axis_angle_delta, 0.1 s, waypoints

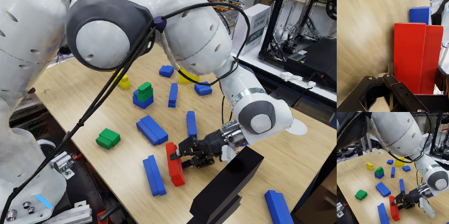R 385 -158 37, -76 37 -54, -48 24 84, 57. Camera 138 -487 624, 40 62 -68, 84 -54 0

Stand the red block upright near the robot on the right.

position: 0.0 0.0 -0.1; rotation: 0.22 -0.74 -0.64 0.4; gripper: 6.7
